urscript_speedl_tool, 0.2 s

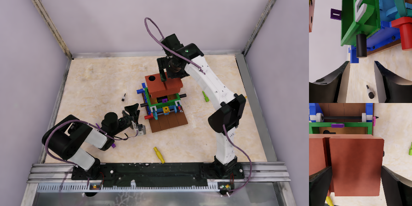R 61 712 544, -12 87 48, 97 0 24, 76. L -112 856 453, 75 19 63, 9 92 -39, 39. Camera 945, -3 87 49, 100 3 0

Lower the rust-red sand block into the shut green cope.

speedl(in_tool([-0.005, -0.002, 0.016, 0.00, 0.00, 0.00]), a=5) # right
rq_move(149) # right
speedl(in_tool([0.000, 0.000, 0.000, 0.00, 0.00, 0.00]), a=5) # left
rq_move(137) # left
